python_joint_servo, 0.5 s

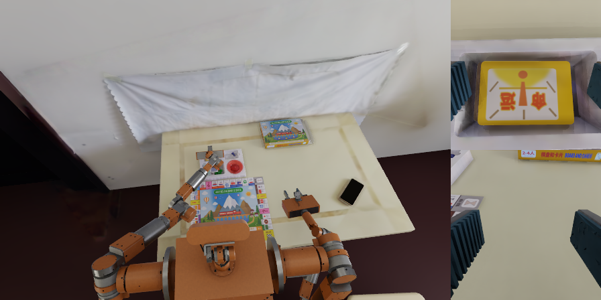R joints 79 -93 -60 -125 38 60 -36, 400 -387 116, 88 8 -47, 9 -100 1, 59. L joints -139 -121 115 -28 24 59 -47, 734 30 47, 55 -1 -83, 0 -100 0, 79. Camera -147 -15 1348, 57 -3 -82, -9 -100 -3
right.servo_j([1.371, -1.619, -1.045, -2.174, 0.656, 1.054, -0.630])
right.gripper.move(0.059)
left.servo_j([-2.420, -2.113, 1.999, -0.494, 0.415, 1.023, -0.815])
left.gripper.move(0.079)

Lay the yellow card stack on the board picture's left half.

right.gripper.move(0.060)
left.servo_j([-2.419, -2.094, 2.093, -0.453, 0.363, 0.985, -0.872])
left.gripper.move(0.077)
